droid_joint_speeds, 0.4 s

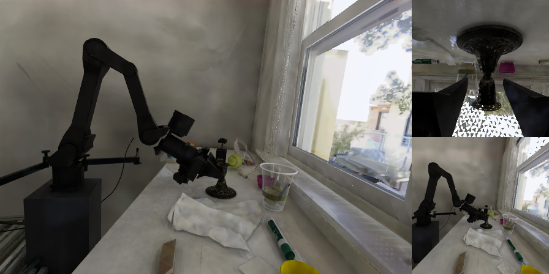R joints -3 103 32 45 16 -172, 425 -73 61, 85 -33 -41, 36 93 0, 54. Camera 217 -619 248, 27 95 -14, 96 -26 8

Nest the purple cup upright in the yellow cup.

[0.02, -0.06, -0.04, -0.02, 0.02, 0.01, 0.37]
